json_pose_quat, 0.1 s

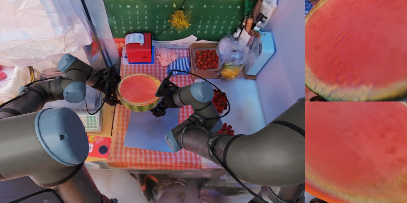R 509 -19 60, 26 55 -80, 90 -44 0, 88. L 549 128 60, -6 -64 -77, -100 9 0, 88. Camera 73 -2 977, 43 0 -90, -1 -100 0
{"right": {"position": [0.509, -0.019, 0.060], "rotation": [0.170, -0.803, -0.503, -0.271], "gripper": 0.088}, "left": {"position": [0.549, 0.128, 0.060], "rotation": [0.253, 0.633, -0.695, 0.229], "gripper": 0.088}}

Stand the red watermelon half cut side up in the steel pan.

{"right": {"position": [0.513, 0.001, 0.063], "rotation": [0.177, -0.794, -0.513, -0.273], "gripper": 0.087}, "left": {"position": [0.550, 0.144, 0.062], "rotation": [0.250, 0.640, -0.689, 0.232]}}
